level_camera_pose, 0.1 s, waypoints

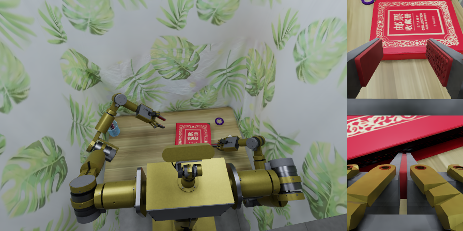R 254 1260 608, -63 73 27, 39 -1 92, 0. L -99 1091 698, 74 67 -7, -10 0 -99, 52. Camera 1306, -2 82 57, 100 3 0
R564815402437573527539499592000 L475773424574567493490500401052

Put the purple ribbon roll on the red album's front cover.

R567815401438574527540500592022 L472774425574567493489501401055
